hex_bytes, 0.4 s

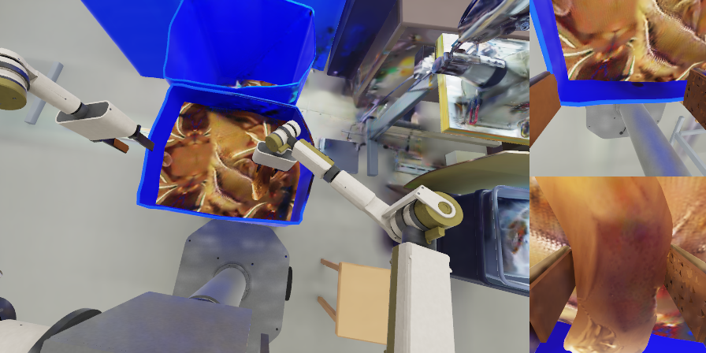R 5 860 262, -25 96 -13, 95 22 -21, 58. L -382 601 259, 22 97 -10, 97 -23 -1, 84. Camera 816, 0 96 27, 100 0 0

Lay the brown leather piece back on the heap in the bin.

6F86EB52BCE34C8A5960B90BC9B99C49F6C067B000
